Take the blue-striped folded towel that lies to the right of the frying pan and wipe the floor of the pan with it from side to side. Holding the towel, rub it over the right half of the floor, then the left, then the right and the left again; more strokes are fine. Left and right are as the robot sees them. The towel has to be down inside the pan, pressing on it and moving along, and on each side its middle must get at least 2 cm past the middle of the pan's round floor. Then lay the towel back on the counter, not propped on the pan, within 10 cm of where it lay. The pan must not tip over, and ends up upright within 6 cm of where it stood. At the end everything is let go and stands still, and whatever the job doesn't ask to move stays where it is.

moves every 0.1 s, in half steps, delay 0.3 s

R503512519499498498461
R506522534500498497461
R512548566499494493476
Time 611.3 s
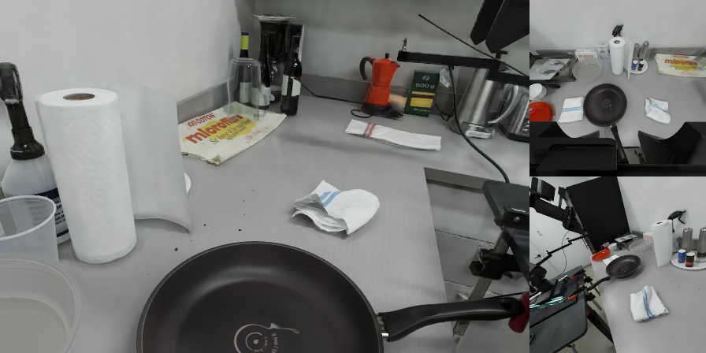C528 R551506339430567524534501594075

R518576585498490486500
R526612607495484476508
R532638613489476469500
R531642618489472469500
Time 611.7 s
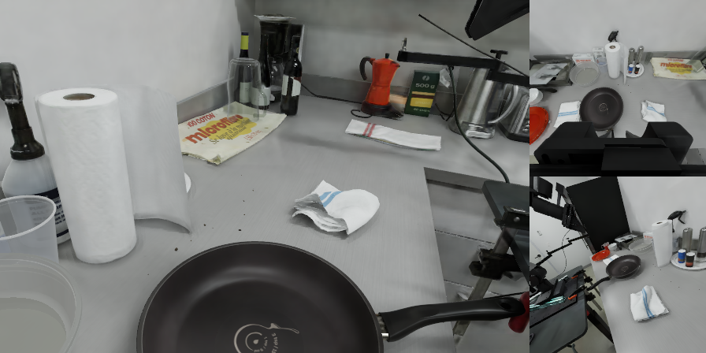C528 R551505347428564527536500593033

R528634618492468472500
R521616622494466478500
R516598632497464481500
R519600632497466481500
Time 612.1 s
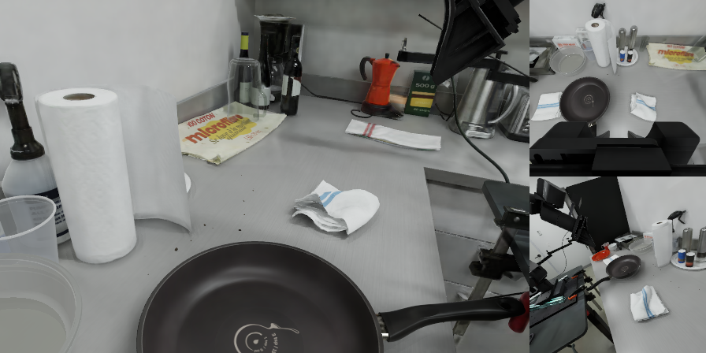C528 R557524369438575522533500595034

R519608629497468481500
R514626617496470480500
R508640607496472480500
R496644578496474483500
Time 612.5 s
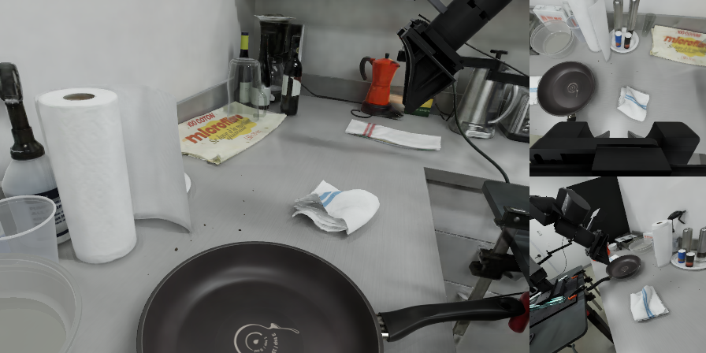C528 R560539392444582512521500598034

R489644552497478484500
R488622523497484487500
R488600510496490490500
R495566504498494491500
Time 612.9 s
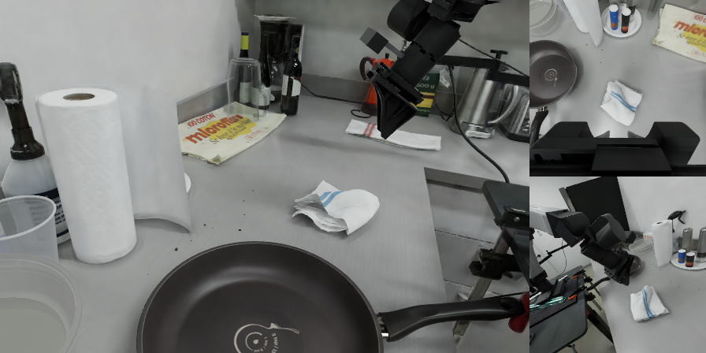C528 R560559411451587505510500600034

R499542498499496493500
R500530494498496494500
R500530494498496494500
R501530492498496494500
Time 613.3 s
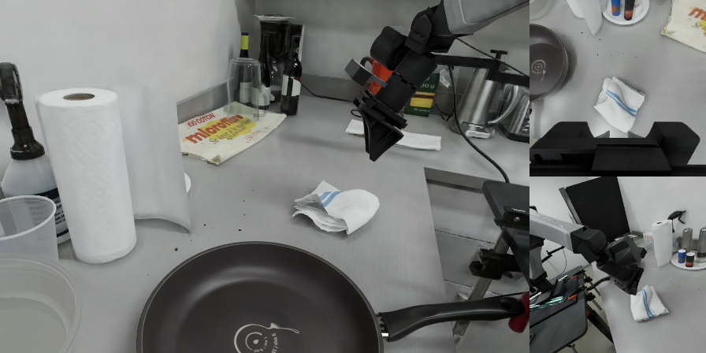C528 R558570414453588502506501600034

R504534489496498493500
R505532488495498494500
R505524490496498495500
R505512496
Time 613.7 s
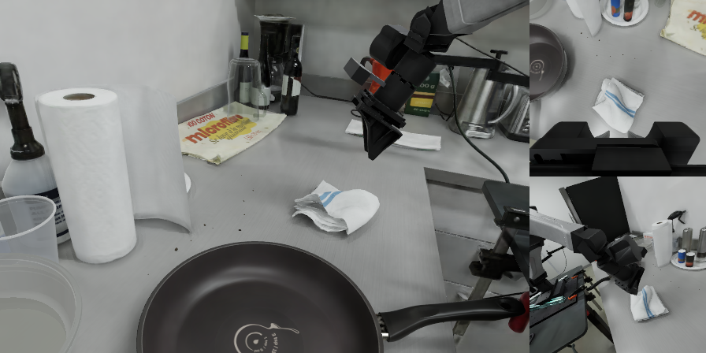C528 R558570414453588503505500600034

R503504497
hold
hold
hold
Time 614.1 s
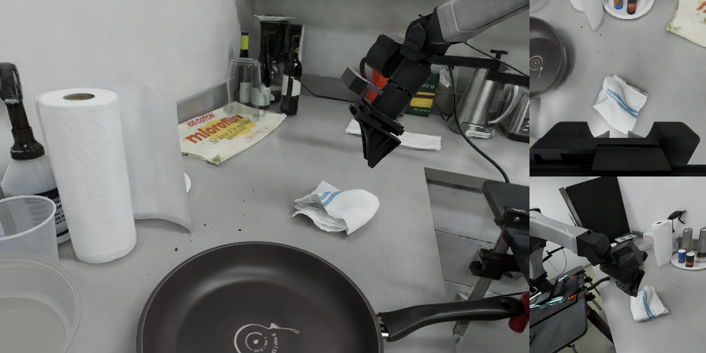C528 R558574413455589501504501600034

R480516496
R461532494
R437550491499498498500
R420556490
R425560496501500502500
R436562500
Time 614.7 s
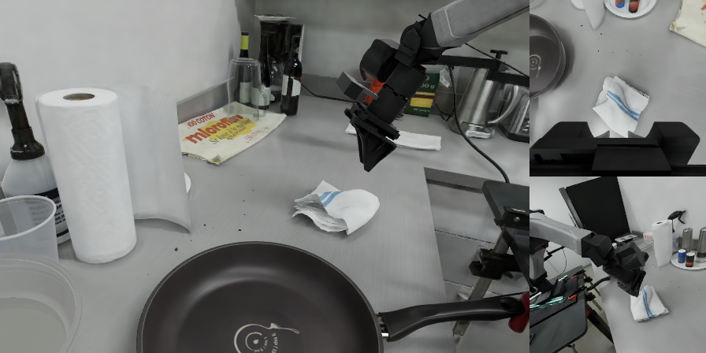C528 R555577412456590500502501600034

R463554506500506503500
R481544509498508501500
R491528511500508500500
R489518512501506502500
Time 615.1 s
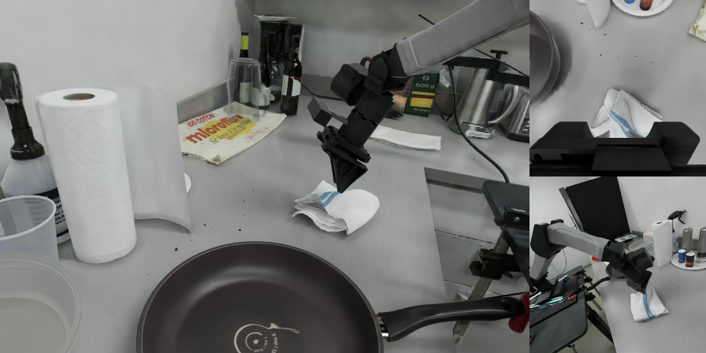C528 R543589410456590498498501600034

R492512509
R494510505
R495510504500504500465
R495510504500504500465
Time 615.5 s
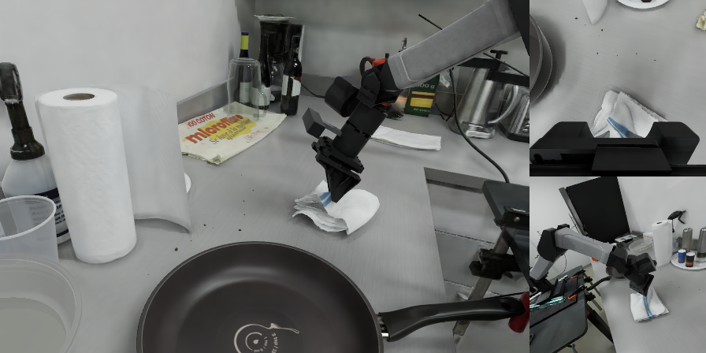C528 R542594410456590499500501600034

R502514499497504500476
R506520489495504497491
R506520489495504497491
R506518489495504497491
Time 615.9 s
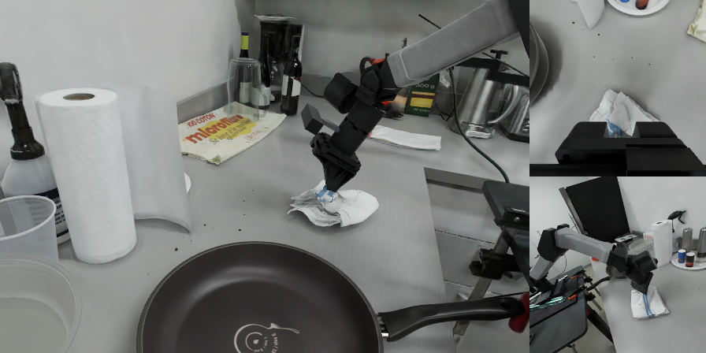C528 R541593413454589501500498600009

R505516490495502497491
R505514490
R506514492
R506514492
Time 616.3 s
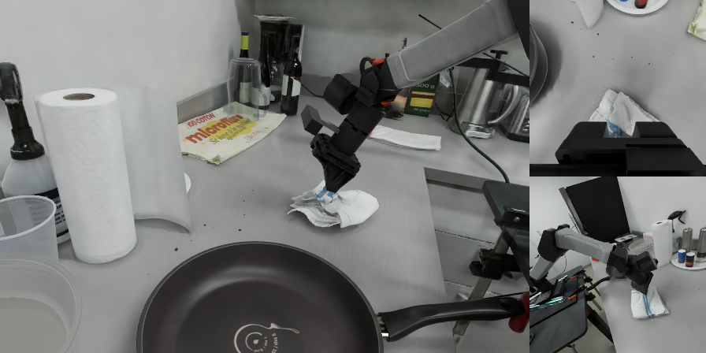C528 R541593413455589502501499600009

R505514490
R506514492
R508514491
R508514491
R507492486
R507470481
R509428474
R507388468
R497342457500492503491
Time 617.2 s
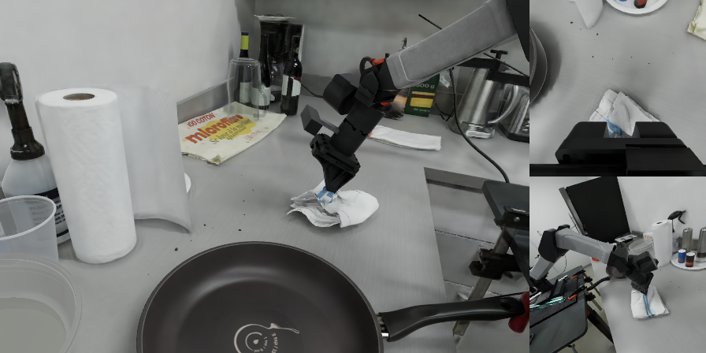C528 R540593413455589501501499600009

R477296470509484511491
R452284451514470517492
R433296431518458521492
R419348398516448521492
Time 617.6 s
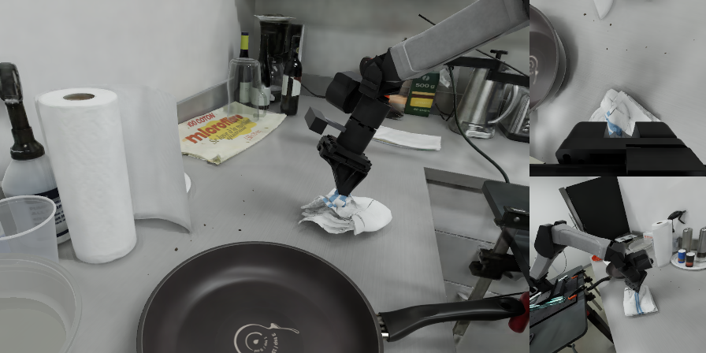C528 R545587403463592491501509600008

R422396367510442518492
R427432354506442513492
R430442355506442513492
R426440360506446516492
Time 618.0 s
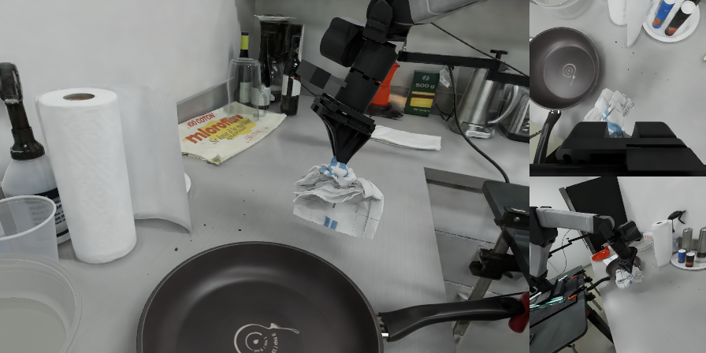C528 R536566389462592488481505598008

R422434364506448519492
R427456373506456522492
R431482380504464520492
R441518395502478517492
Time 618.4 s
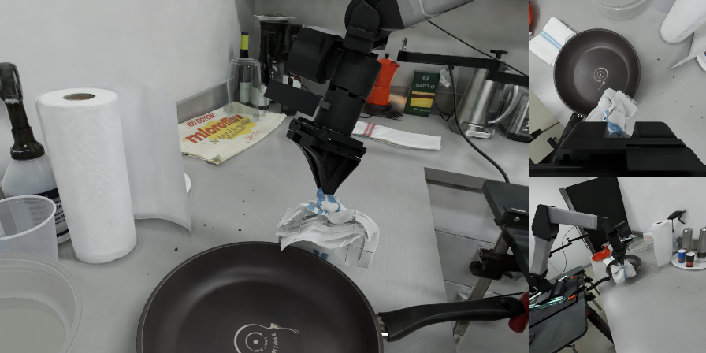C528 R526568363470592476454508588008

R447548406500488516492
R458564412498496507492
R472574413
R477554430
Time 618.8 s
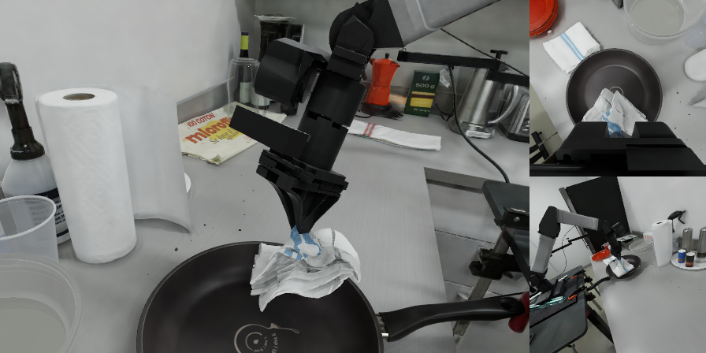C528 R514572343467590472437501578008

R472528450
R473496481501506507492
R473476502502506509492
R475468511502504511492
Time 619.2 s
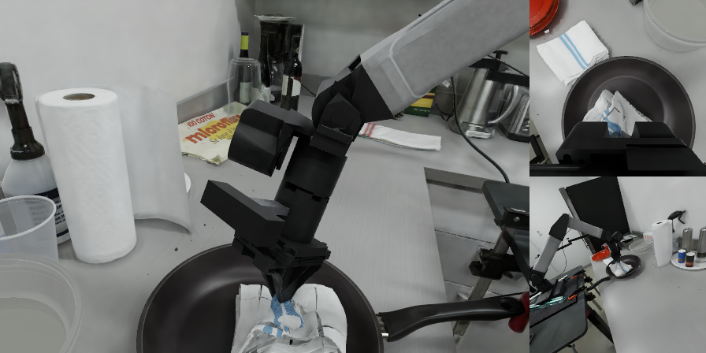C528 R510587328470591470435504576008

R475468511504502510492
R475468511504502510492
R478468511504500510492
R477468510504500510492
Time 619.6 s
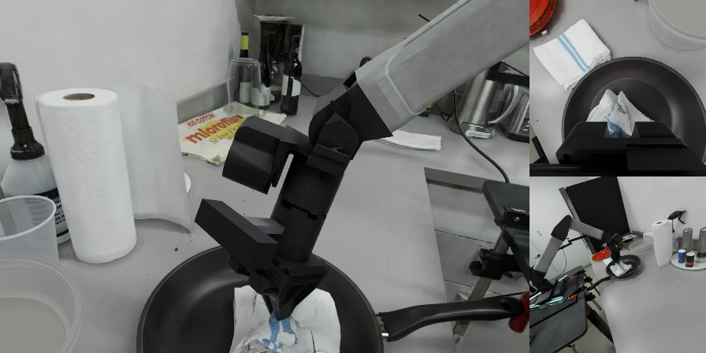C528 R509589325470591470437505577008

R478470508502500509492
R480470507502500509492
R485474505501500507492
R491480502
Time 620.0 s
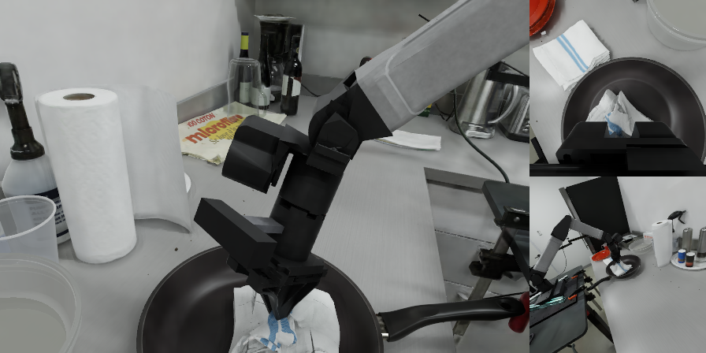C528 R509589326470591470437504578008

R493480501
R493482501
R494484500
R497490500
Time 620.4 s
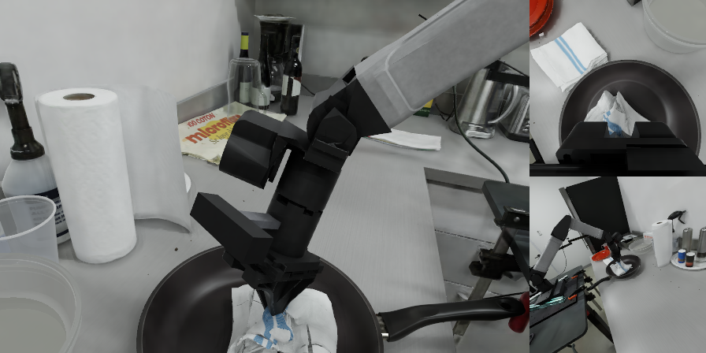C528 R507588326468590471437503578008

hold
hold
R503504497
R503504497
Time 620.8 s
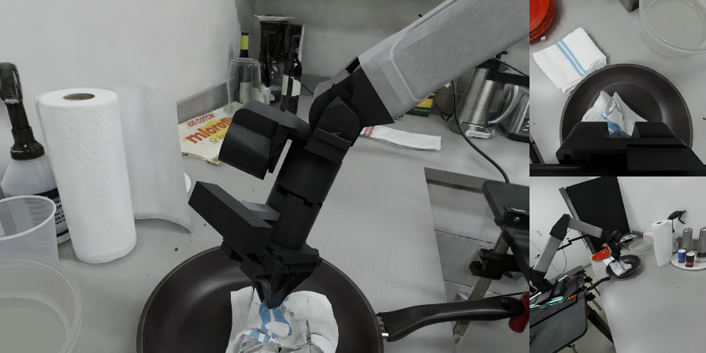C528 R506586327467590472437501578008

R503504497
R503504497
R503504497
R503504497
R503504497
R503502497
R504518502
R505536506
R512554511
R524572519499500493492
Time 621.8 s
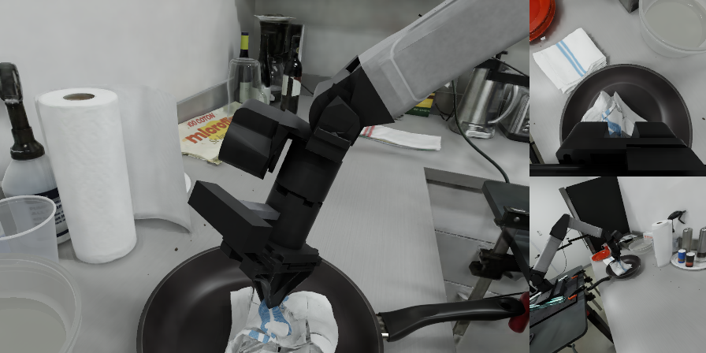C528 R506585327466590472437501578008

R540582534498500489492
R550588549498500486492
R562586565497500484492
R563578575497498484492
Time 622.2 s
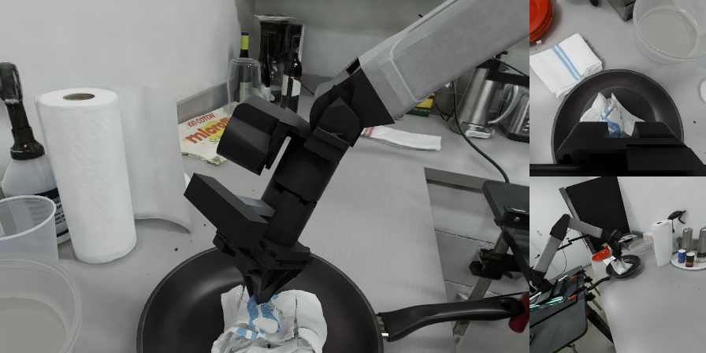C528 R502585328460587472437496577008

R559572568498498486492
R557572559500498484492
R545574512501498483492
R530574474501498483492
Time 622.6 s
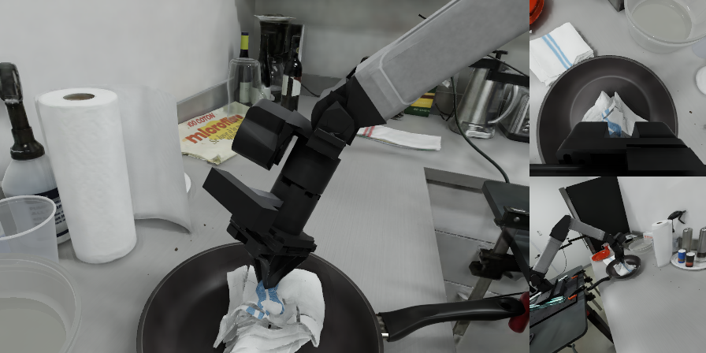C528 R505589338460587471438497578008

R520572440501500483492
R514574419500500482492
R514574403499502480492
R524576427497504479492
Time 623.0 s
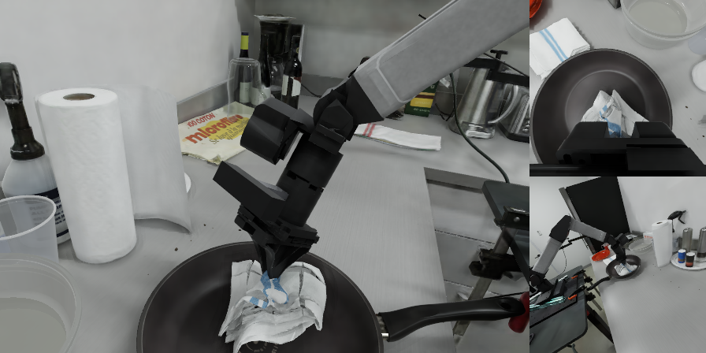C528 R506589342459586471437496577008

R522574431499506480492
R516572427499506480492
R511572409497506481492
R514570419496502483492
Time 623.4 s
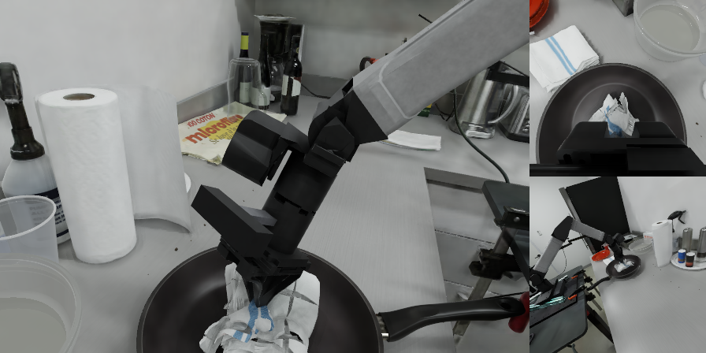C528 R502590330459587471435495576008

R517570419494502481492
R515570426494504481492
R528568468497504481492
R544566505497504481492
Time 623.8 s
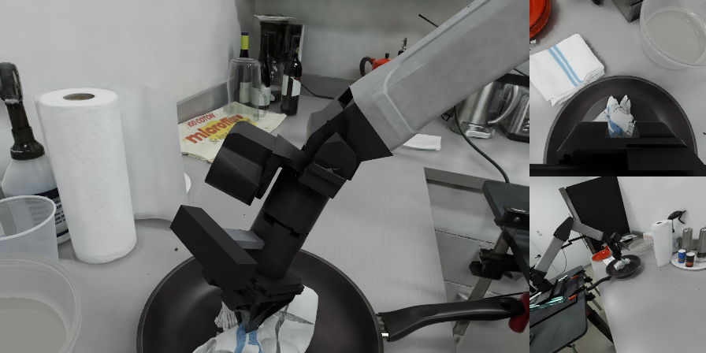C528 R499590321459587472436494576008

R555566539497502481492
R565566563497500481492
R572566583497500481492
R570566572500500482492
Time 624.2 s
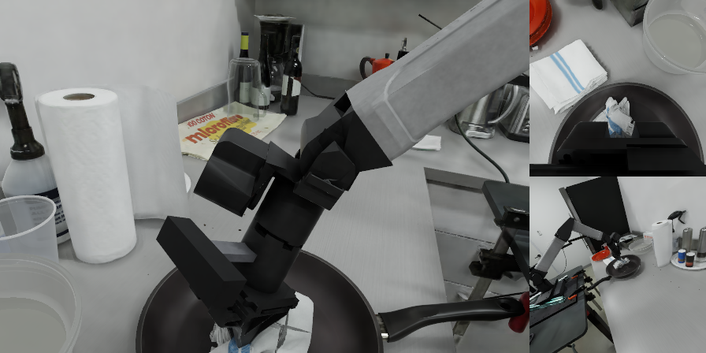C528 R498591317459587472437495577008

R574564573504500480492
R573558566504498480492
R570554569504500480492
R569552573504502480492
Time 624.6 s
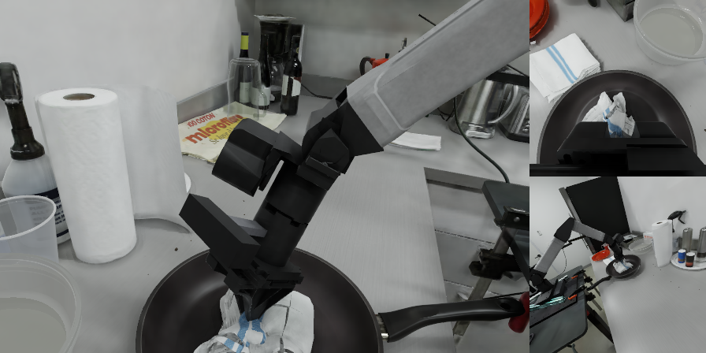C528 R500592327459586469437497577008

R562550565506502482492
R557548554507502483492
R553552539505502485492
R552550532504502483492
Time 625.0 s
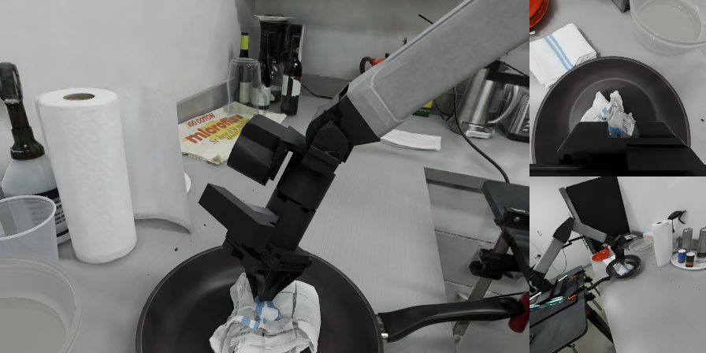C528 R504593335460586468436499577008

R553550534504502483492
R553550539506502482492
R554550541506504482492
R551550538506504482492
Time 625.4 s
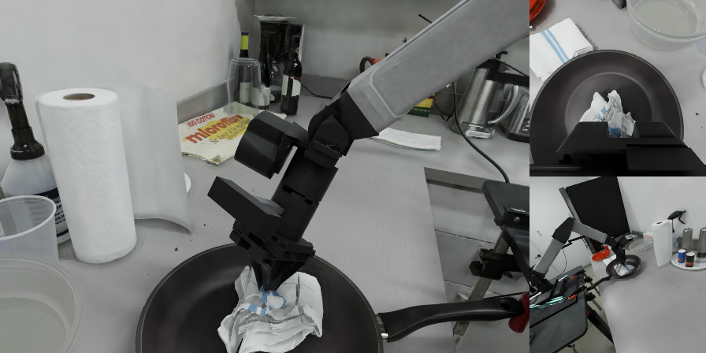C528 R506593339460586468435498576008

R550550536506504482492
R549550532506504482492
R546550532506504482492
R545550530507504483492
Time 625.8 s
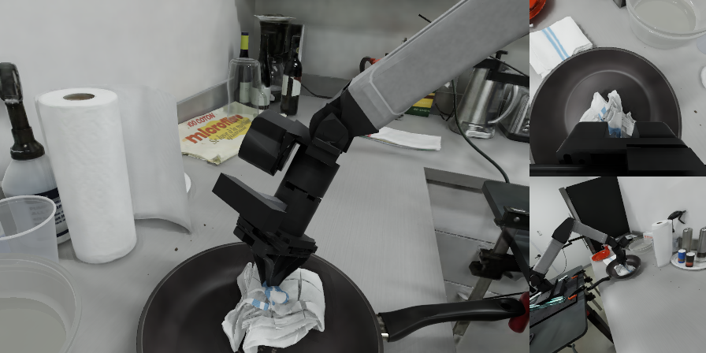C528 R507593341460585467435499576008

R543550529507504483492
R500500500500500500492
R500500500
hold
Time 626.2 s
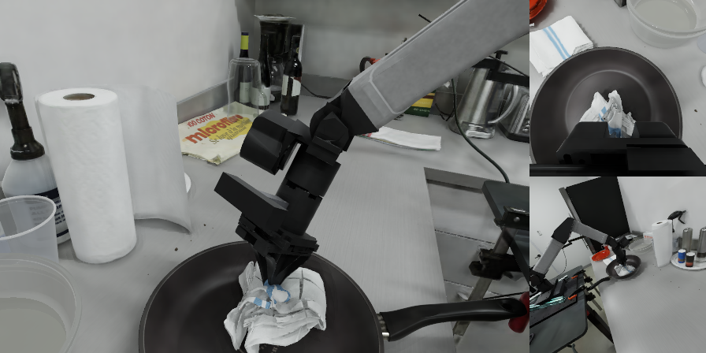C528 R507593342460585467435499576008

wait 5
R496502480
R488504462
R481504435
R475502413
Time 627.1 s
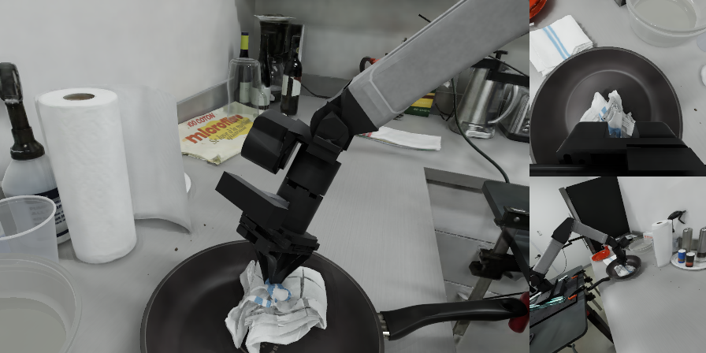C528 R507593342460585467435499576008

R476502405
R475500389492500497492
R473500383490500498492
R475498392490500498492
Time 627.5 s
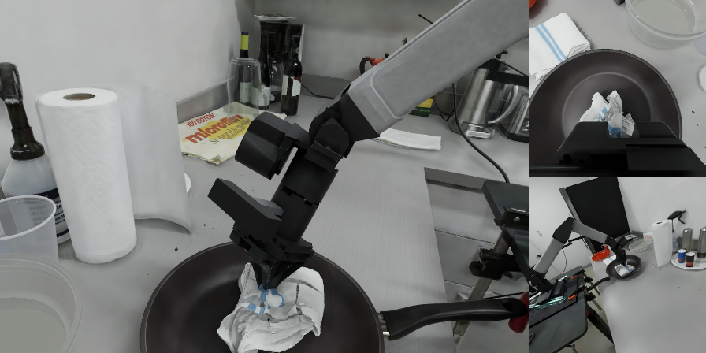C528 R505593339459587471435495576008

R475500395490500498492
R474500403489500499492
R484500445489500499492
R497504487489500499492
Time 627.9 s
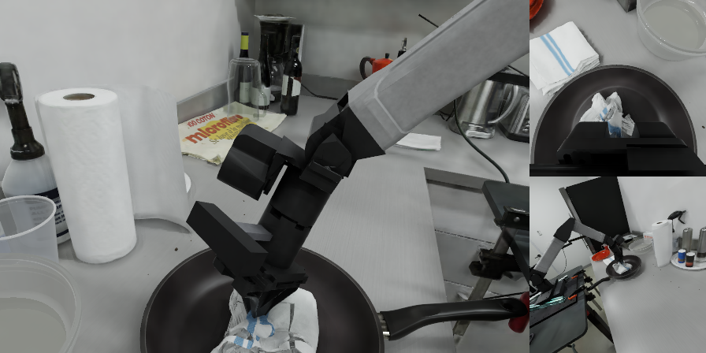C528 R502593327460587472435495576008

R506506529490500501492
R517506554490500501492
R525510571493500501492
R522514544493496498492
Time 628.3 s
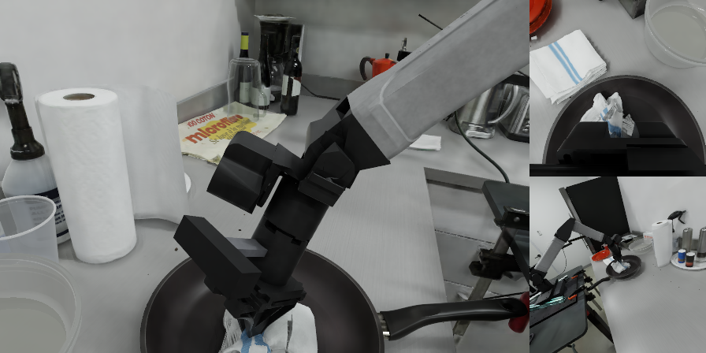C528 R501593322461587471435496576008

R526516536493494498492
R527516537493492498492
R530520550493492498492
R526522539493494498492
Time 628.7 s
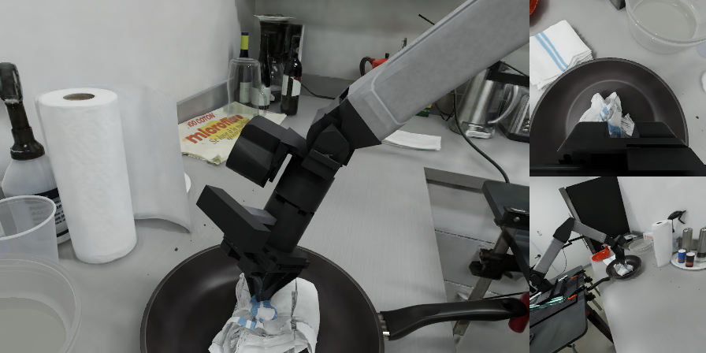C528 R503593336459586472438496578008

R523524538493494498492
R523528541497494497492
R510528512
R498526483
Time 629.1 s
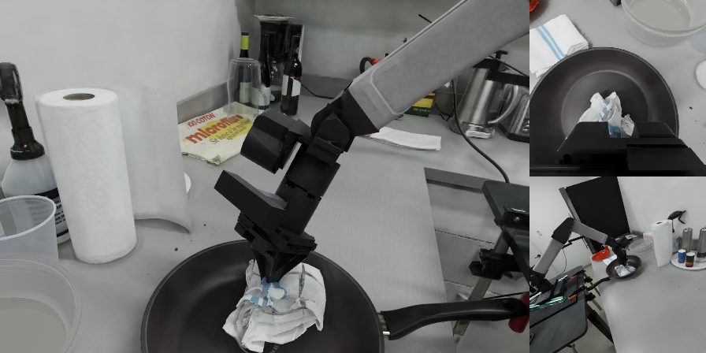C528 R507593343458585469436497577008

R488526447
R480526422
R480528401499500493492
R481526384493500492492
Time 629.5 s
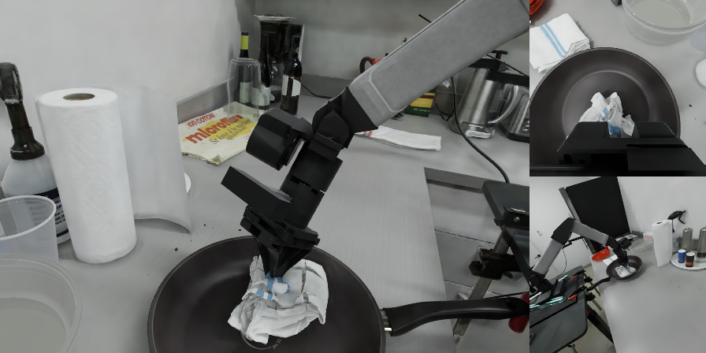C528 R507593346458585468435497576008

R487530384489500491492
R491530402489502491492
R494532420491504492492
R495532430489504494492
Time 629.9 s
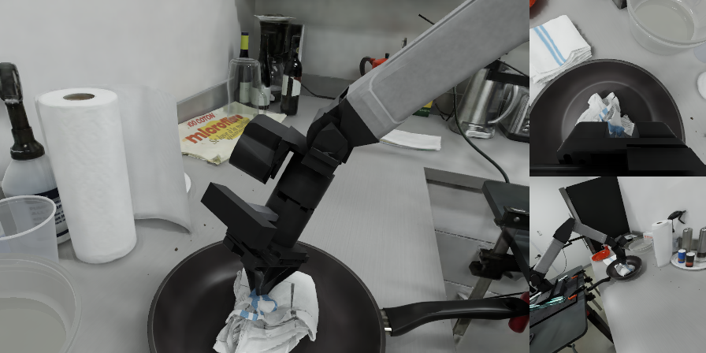C528 R502594336458586471434493575008

R495532427489502494492
R497530423488498495492
R497530423486496493492
R498530422486496493492
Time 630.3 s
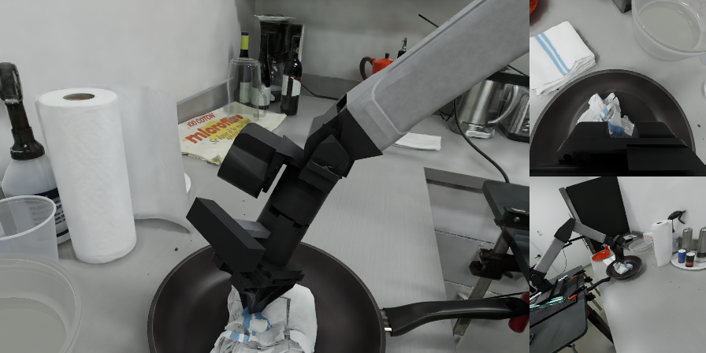C528 R501594330458587473436493577008

R500530426486496493492
R500528426486496493492
R497528423485496495492
R498528428485494495492
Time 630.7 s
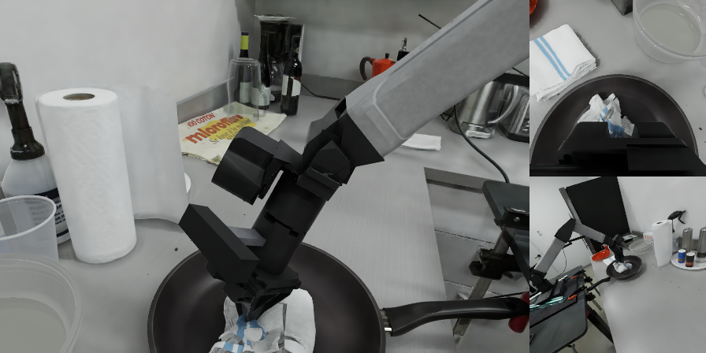C528 R499594327457587474437492577008

R500528433485494495492
R502528438485494495492
R501528441485494495492
R500500500500500500492
